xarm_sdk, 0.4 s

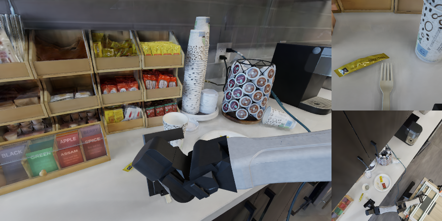R 462 413 12, 81 -10 -57, -12 -99 1, 46. Camera 180 544 405, 79 -39 -47, -43 -90 2
arm.set_servo_cartesian([462.4, 412.9, 12.1, 179.0, -54.9, -5.8])
arm.set_gripper_position(529)

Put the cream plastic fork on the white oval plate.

arm.set_servo_cartesian([460.8, 412.2, 9.1, 178.5, -54.4, -4.9])
arm.set_gripper_position(1)
